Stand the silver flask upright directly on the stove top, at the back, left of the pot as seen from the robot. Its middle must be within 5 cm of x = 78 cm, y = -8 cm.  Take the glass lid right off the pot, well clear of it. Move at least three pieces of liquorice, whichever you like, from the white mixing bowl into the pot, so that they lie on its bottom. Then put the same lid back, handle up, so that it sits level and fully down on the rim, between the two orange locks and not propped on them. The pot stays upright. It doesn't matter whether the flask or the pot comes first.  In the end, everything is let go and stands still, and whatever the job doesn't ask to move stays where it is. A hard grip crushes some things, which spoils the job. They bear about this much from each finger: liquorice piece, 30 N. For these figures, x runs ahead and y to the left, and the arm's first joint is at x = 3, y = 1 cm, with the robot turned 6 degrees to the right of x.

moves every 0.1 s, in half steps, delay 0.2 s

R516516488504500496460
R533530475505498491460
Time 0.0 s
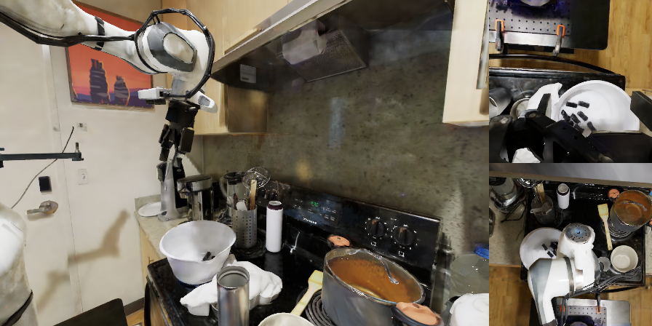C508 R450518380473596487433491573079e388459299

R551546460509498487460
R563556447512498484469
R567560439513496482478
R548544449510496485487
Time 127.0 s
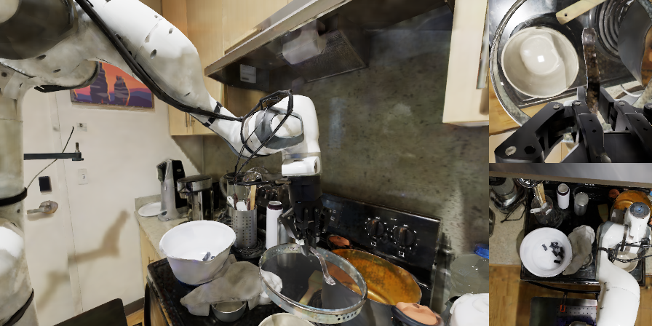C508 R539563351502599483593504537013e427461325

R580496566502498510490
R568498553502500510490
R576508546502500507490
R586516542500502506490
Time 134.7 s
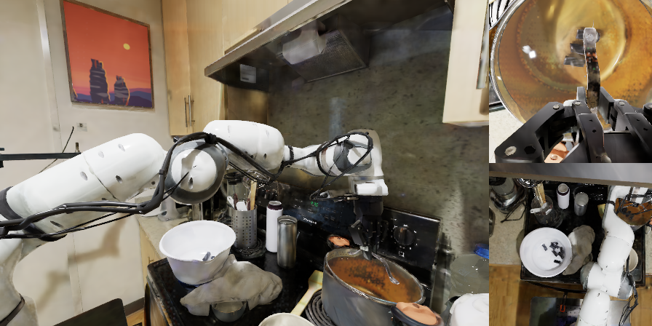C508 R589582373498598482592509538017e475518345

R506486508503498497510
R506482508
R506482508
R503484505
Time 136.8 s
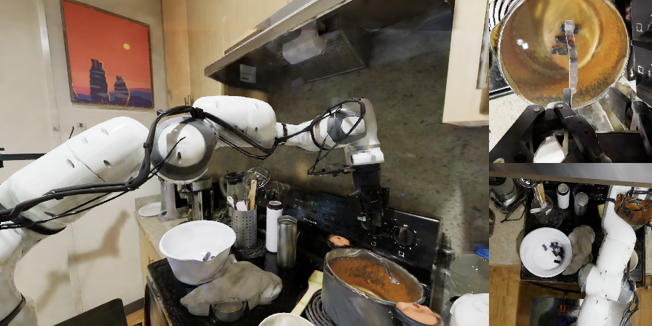C508 R590560375508599485593498537040e471507345

R491496486493504502500
R491496492
R493496496
R496498499
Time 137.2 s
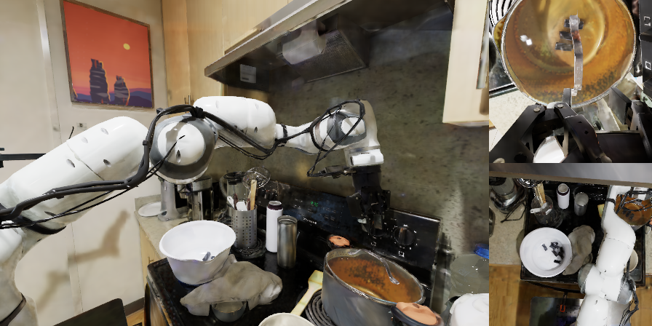C508 R590561373507598482593500536040e470507346

hold
hold
hold
hold
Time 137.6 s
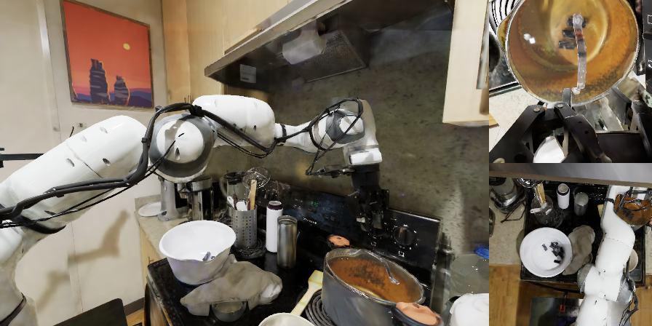C508 R589561373506598481594501535040e470506346

hold
hold
hold
hold
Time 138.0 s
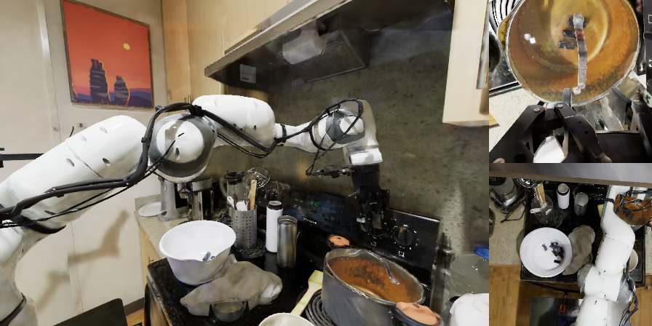C508 R589561373506598481594501535040e470506346

hold
hold
hold
hold
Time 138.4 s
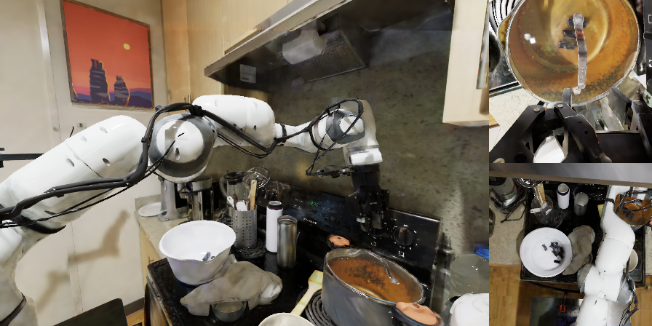C508 R589561373506598481594501535040e470506346

hold
hold
hold
hold
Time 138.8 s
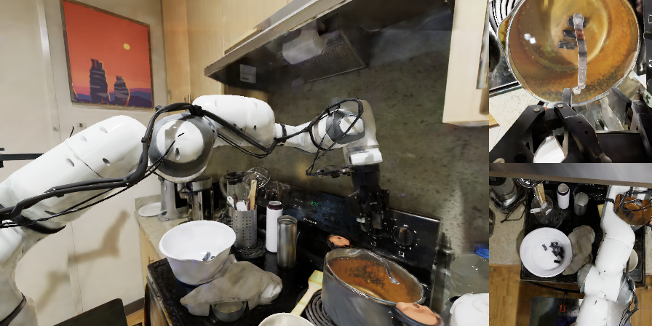C508 R589561373506598481594501535040e470506346

done
